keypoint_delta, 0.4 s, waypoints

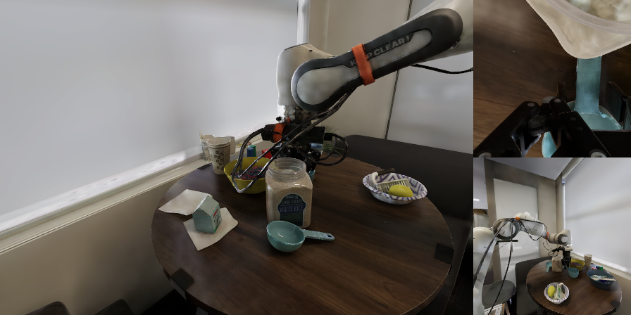R 144 331 608, 2 100 -1, -90 2 43, 44. Camera 393, -3 38 92, 100 8 0

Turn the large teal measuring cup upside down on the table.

R500511500500502502492499506
